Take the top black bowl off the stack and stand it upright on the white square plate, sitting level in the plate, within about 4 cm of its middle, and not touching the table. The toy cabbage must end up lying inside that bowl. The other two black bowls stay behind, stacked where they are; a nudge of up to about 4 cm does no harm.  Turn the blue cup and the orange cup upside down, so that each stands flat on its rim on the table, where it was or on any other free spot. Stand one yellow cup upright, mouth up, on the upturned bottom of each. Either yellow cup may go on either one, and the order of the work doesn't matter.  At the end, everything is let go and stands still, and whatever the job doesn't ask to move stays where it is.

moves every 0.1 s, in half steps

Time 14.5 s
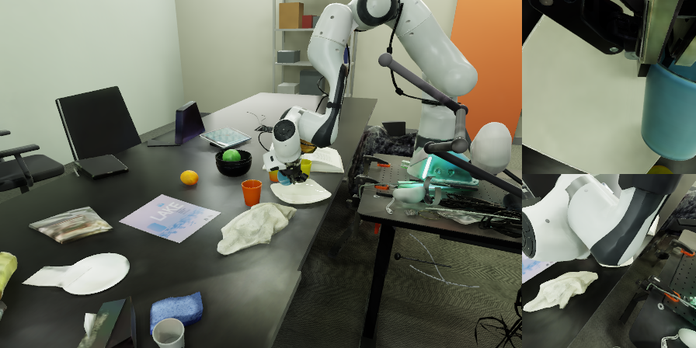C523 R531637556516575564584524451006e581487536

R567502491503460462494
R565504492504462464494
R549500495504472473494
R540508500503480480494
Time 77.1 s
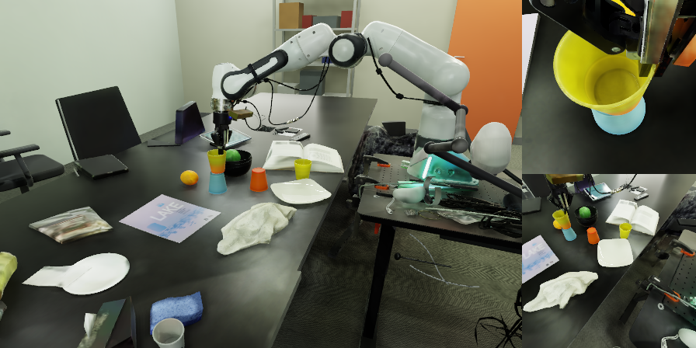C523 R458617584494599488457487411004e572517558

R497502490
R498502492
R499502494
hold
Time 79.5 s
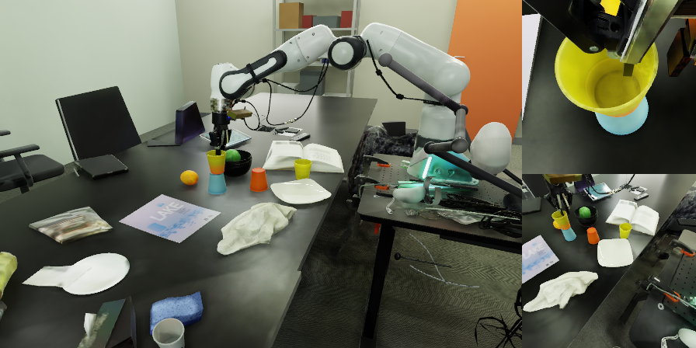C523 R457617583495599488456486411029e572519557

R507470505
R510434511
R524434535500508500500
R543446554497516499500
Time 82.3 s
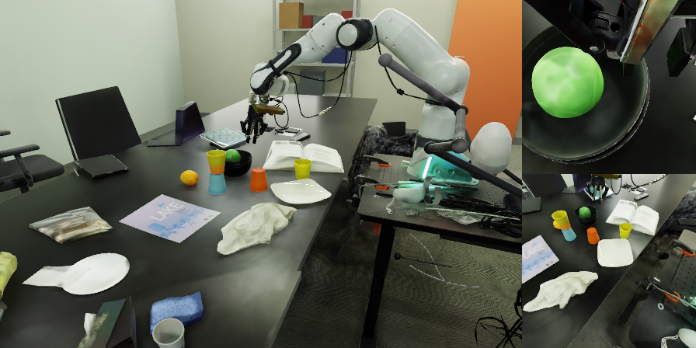C523 R487620630482598489415479452029e586504574

R494522510
R493520508
R493516508
R491512509
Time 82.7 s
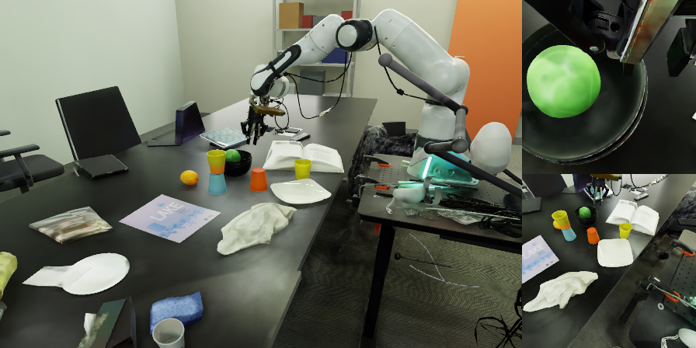C523 R487621630482598489414479453029e586505574

R490510507
R490510507
R490510507
R490508507
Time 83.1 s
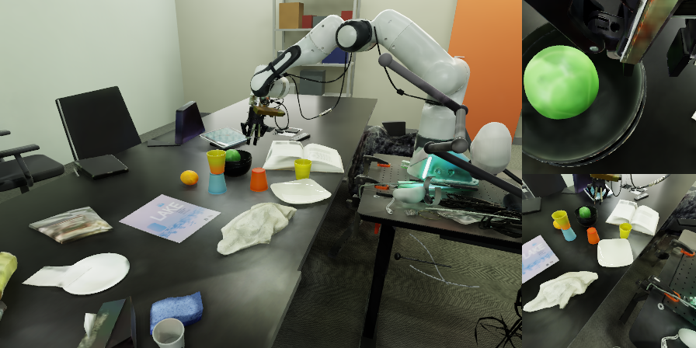C523 R487622631482598489414479454029e585505574

R489504505
R492502502
R494500501
hold
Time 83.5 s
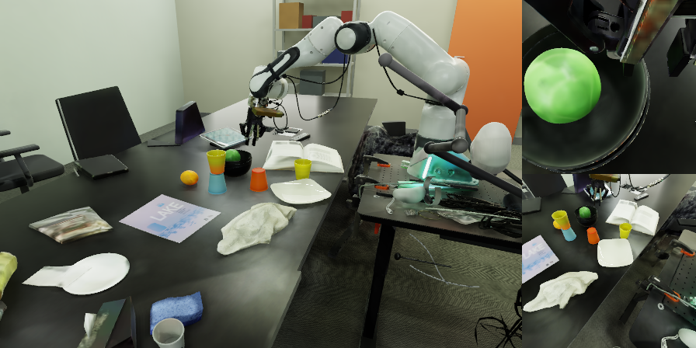C523 R486623631482598490414479454029e585507574

hold
R504498500
R504498498
R504498498
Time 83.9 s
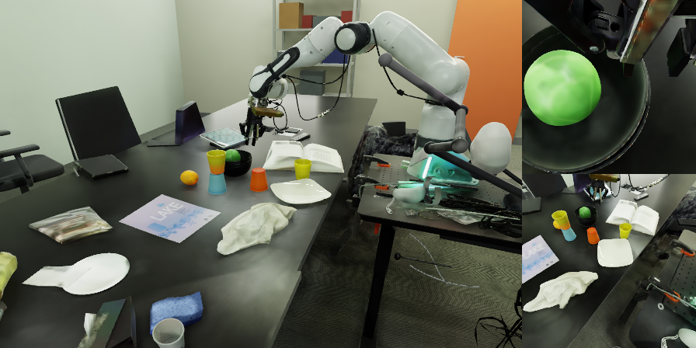C523 R486623632482598490414479454029e584507574

R503498496
R503498496
R503498496
R503498496
R501516497
R499528498
R497536499
R494540501
R489536501
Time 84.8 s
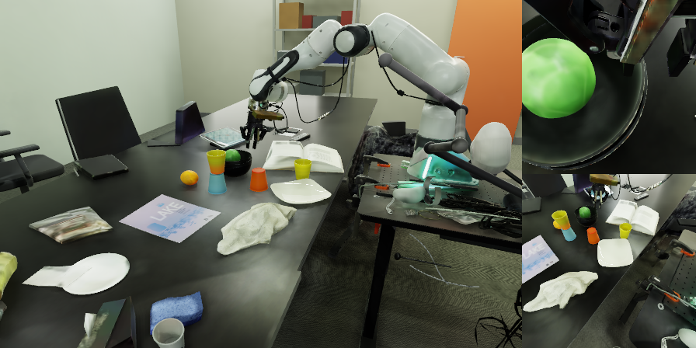C523 R487627631483598489413480454029e584509575

R487530502
R486524503
R484516504
R485516505
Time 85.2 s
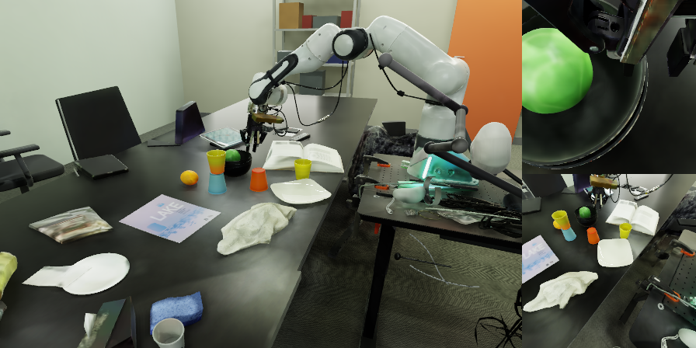C523 R486630630484598489413480454029e583512575

R485518505
R487520505
R487516505
R487512505
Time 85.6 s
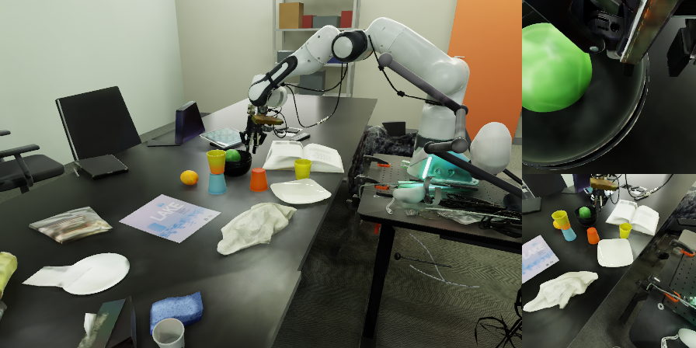C523 R486632630484598489413480454029e583513575

R487506505
R488504506
R489504505
R491504505
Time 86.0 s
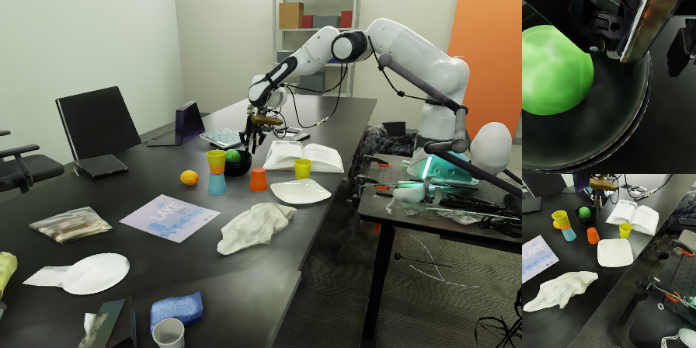C523 R485632631483598489414480454029e582514575

R494504501
R496502500
hold
hold
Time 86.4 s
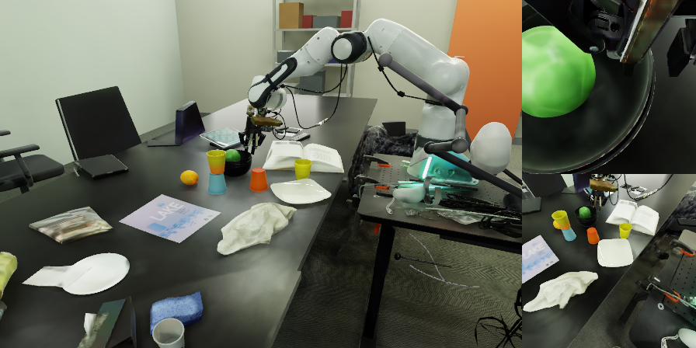C523 R484633631482598490414479454029e582515575

hold
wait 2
R502500499498500501472
R502500499498500501472
R502500499500500500474
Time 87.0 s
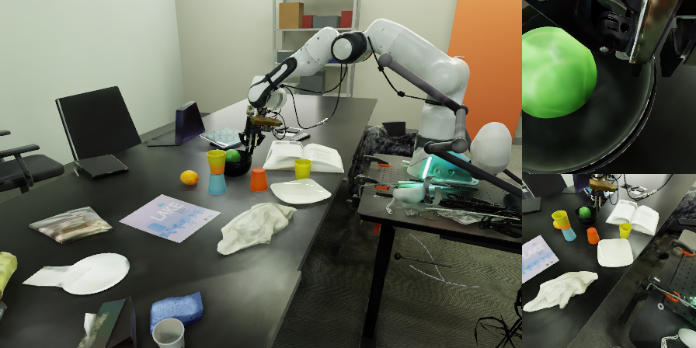C523 R484633631482598490414479454013e582515575

R503500501500498500483
R503500501500498500492
hold
hold
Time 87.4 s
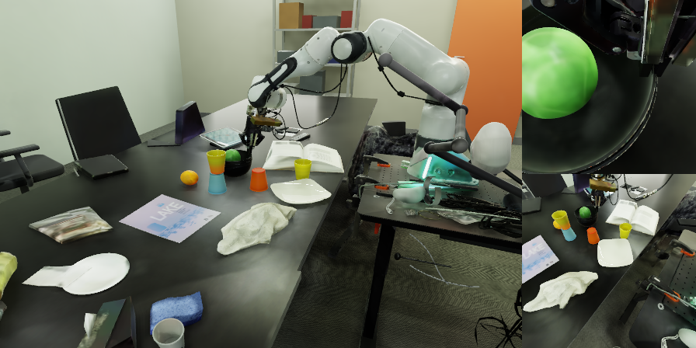C523 R484633631482598490414479454003e582515575

hold
hold
hold
hold
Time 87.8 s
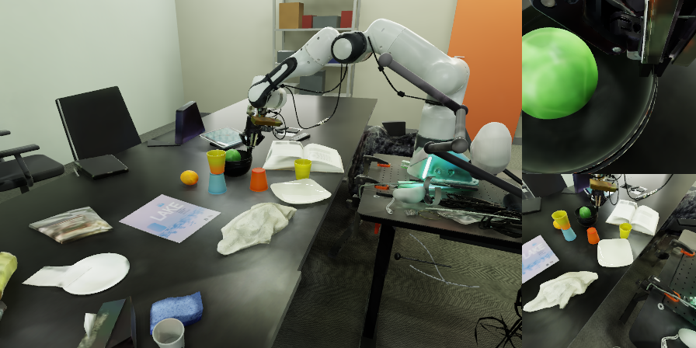C523 R484633631482598490414479454003e582514575

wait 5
R502470499
R502442499
R510398493
R520360486
R547366465498496496498
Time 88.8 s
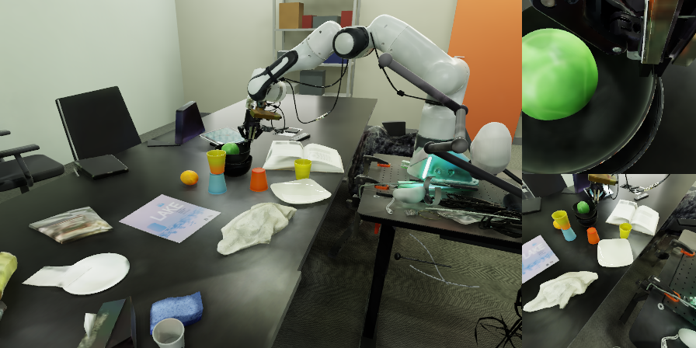C523 R483623632479597491415478453003e584509574

R571386446497492495498
R591414432496490493498
R579446440496492493498
R582462436497492495498
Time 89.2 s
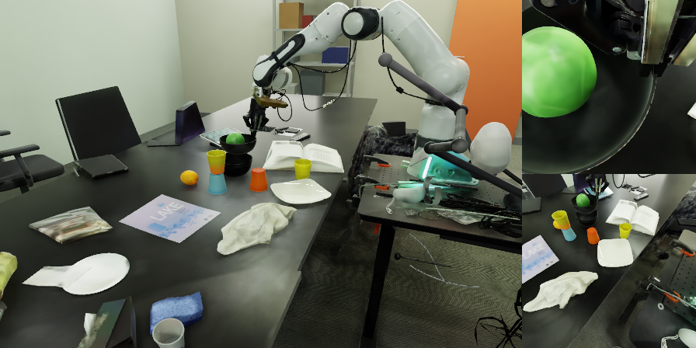C523 R489612627481598489416479450003e589495571

R586472434499492498498
R591474432500492500498
R576474442500494500498
R578472441498494501498
